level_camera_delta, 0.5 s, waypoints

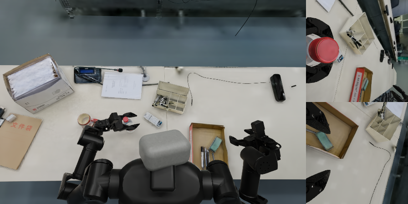R 499 1076 258, -19 83 52, 93 -2 36, 92. L -78 1174 362, 84 44 30, 33 1 -94, 52. Camera 1311, 2 92 38, 100 -2 0

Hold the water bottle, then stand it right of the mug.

L506507501498500506459
